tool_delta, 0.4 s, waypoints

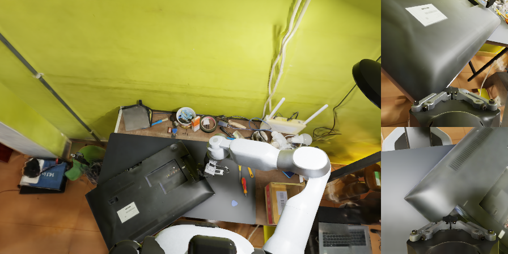R 62 1212 265, -23 94 -24, -94 -16 29, 0. L -272 1244 -66, 56 64 53, 83 -45 -33, 0. Camera 1252, 1 91 42, 100 -1 0

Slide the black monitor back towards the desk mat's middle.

R514478504503503500500 L536463503504503502500
